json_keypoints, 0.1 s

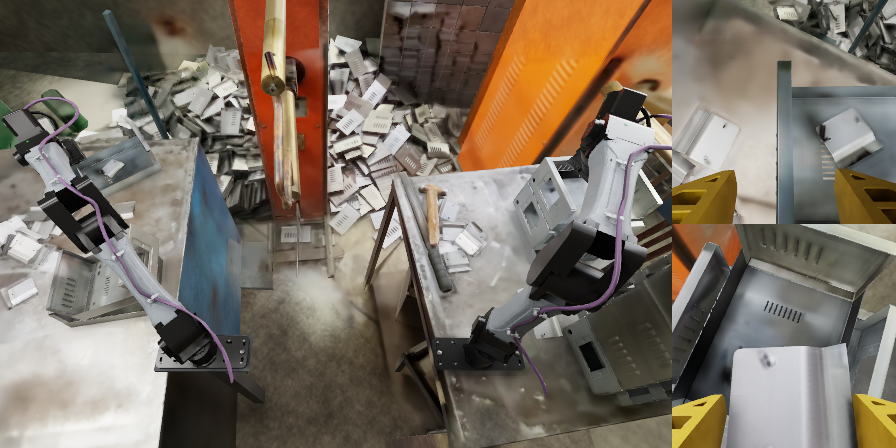R 312 -549 268, 24 -57 -78, -90 -43 3, 60. L 489 754 106, 55 41 -73, 60 -80 1, 45. Camera -199 22 899, 52 -1 -85, 0 -100 1
{"right": {"points": [282.2, -480.7, 361.5, 347.5, -532.1, 266.1, 275.6, -566.5, 268.9]}, "left": {"points": [423.1, 704.9, 193.2, 508.7, 728.0, 106.1, 469.4, 780.1, 105.7]}}

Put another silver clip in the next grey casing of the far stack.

{"right": {"points": [303.0, -522.3, 354.6, 365.1, -559.4, 253.0, 307.4, -594.8, 253.2]}, "left": {"points": [423.0, 704.8, 193.1, 509.1, 727.5, 106.0, 469.1, 780.4, 105.5]}}
